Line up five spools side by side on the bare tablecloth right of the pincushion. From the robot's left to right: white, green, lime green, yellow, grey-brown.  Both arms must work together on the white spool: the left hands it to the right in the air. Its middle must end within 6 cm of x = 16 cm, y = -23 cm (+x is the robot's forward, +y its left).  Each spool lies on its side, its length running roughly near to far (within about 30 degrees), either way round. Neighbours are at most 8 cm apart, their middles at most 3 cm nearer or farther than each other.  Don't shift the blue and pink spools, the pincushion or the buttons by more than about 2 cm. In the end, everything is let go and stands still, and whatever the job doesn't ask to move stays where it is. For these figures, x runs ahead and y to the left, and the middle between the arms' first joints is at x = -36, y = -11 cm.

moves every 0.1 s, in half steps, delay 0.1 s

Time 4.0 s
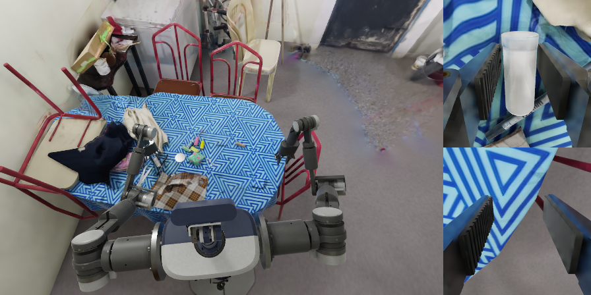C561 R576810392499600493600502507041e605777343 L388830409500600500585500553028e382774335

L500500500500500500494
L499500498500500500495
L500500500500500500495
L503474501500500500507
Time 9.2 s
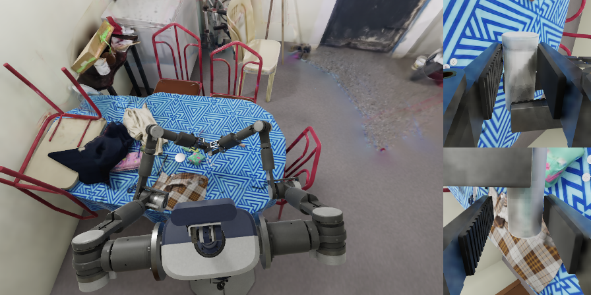C561 R471797403424564492564577505041e555779341 L473797412577564506563423506026e397774333

hold
hold
hold
R500500500500500500495
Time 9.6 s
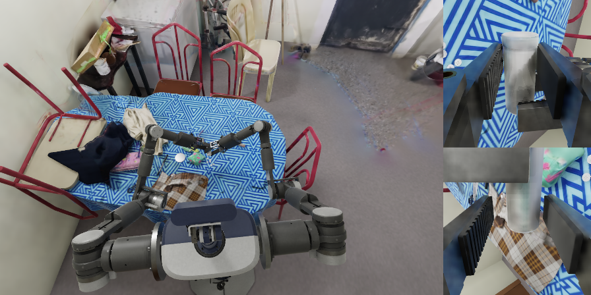C561 R471797403424564492564577505041e555779341 L472798412576564506564423506026e396774334

R500500500500500500495
R500500500500500500494
R500500500500500500494
R500500500500500500494
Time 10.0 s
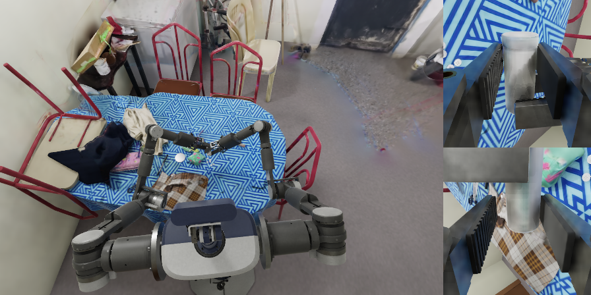C561 R471797403424564492564577505034e555779341 L472798412576564506564423506026e396774334

R500498500500500500494
R500500500500500500494
R500500500500500500494
R499500498500500500494
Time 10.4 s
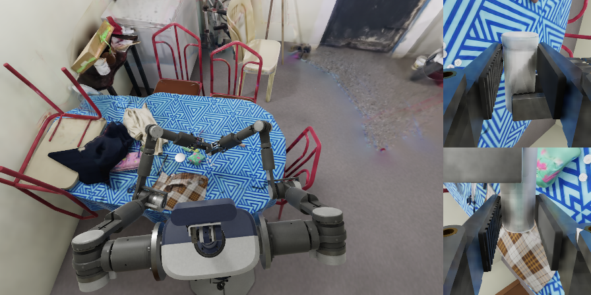C561 R472797404424565492564576505026e555779341 L472797412576564506564423506026e396774334

R500500500500500500495
R500500500500500500495
R500500500500500500507
hold
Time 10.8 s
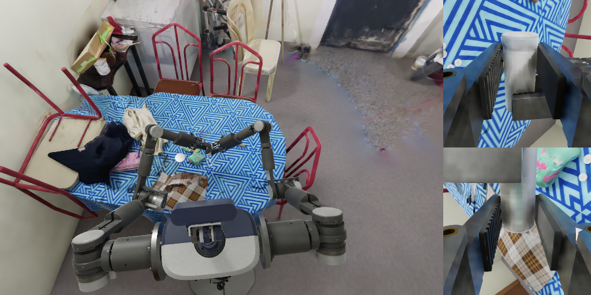C561 R472797404424565492564576505026e555779341 L472797412576564506564423506026e395774334

hold
hold
L498500501500500500517
L500502500500500500517
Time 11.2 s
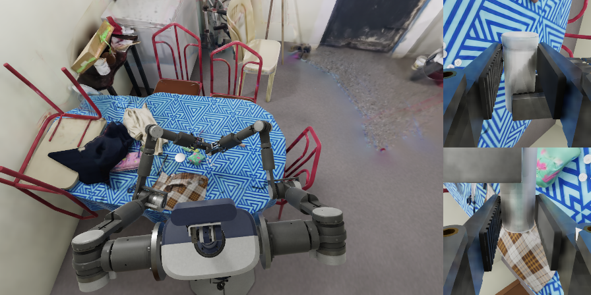C561 R472797404424565492564576505026e555779341 L472797412576564506564423506028e395774334

L500500500500500500514
hold
hold
hold
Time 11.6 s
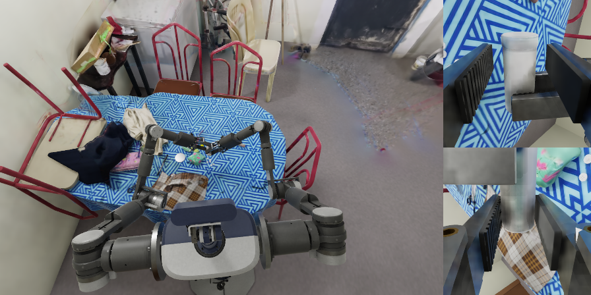C561 R472797404424565492564576505026e555779341 L472797412576564506564423506042e395774334

hold
L481486500
L461470497
L441454498e435490512
L428446497e419484515
L416448499
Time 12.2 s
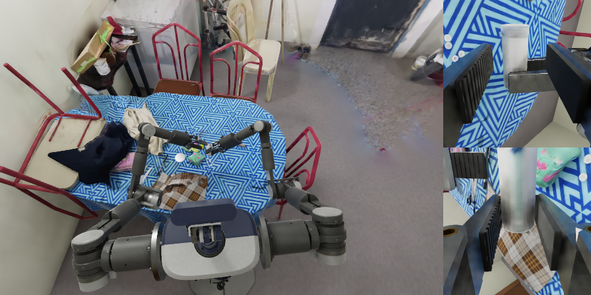C561 R472797404424564492564576505026e555779341 L464790411577563506563423507042e388773335

L416446501
L420442498
L420442498e441474512
L433452500e449476510
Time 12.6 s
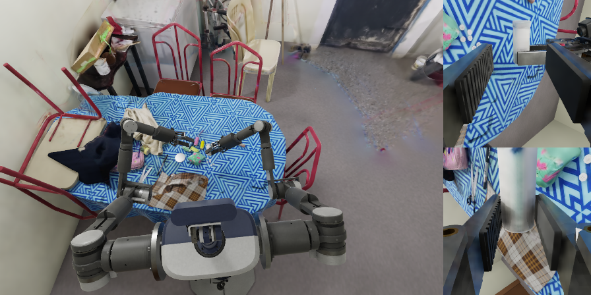C561 R472797404424564492564576505026e555779341 L448778410577564506563423506042e377769338

L442464501
L469480501
L490494503
hold
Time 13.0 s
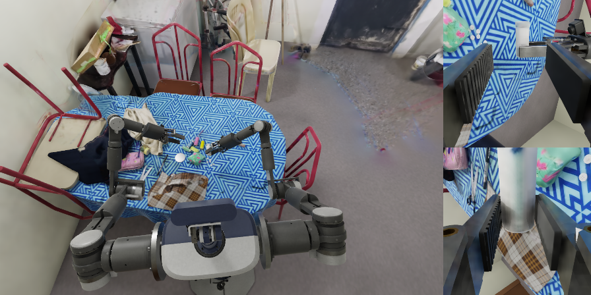C561 R472797404424564492564576505026e555779341 L439772410577564507564423506042e370765340

hold
R502510493500498494500e501498502
R508536479499494475500e501490510
R525564467498490454500e503480522
R552578465501490437500e507472529
